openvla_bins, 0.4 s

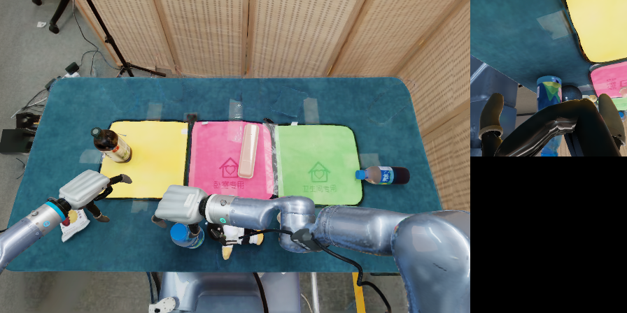R -134 175 617, -22 88 42, -95 -30 11, 59, tips -32 92 117, -45 140 135, -48 85 91, -60 85 75, -70 83 58. L -334 125 730, 64 52 56, 42 -85 31, 98, tips 37 67 134, 49 159 134, 49 82 87, 57 80 67, 73 82 57. Camera 856, 0 -34 -94

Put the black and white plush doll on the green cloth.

158 103 138 150 146 129 163 128 127 129 128 128 128 128 128 128 128 128 128 128 128 128 128 128 128 128 128 128 255 128 128 128 128 128 128 128 128 128 128 128 128 128 128 128
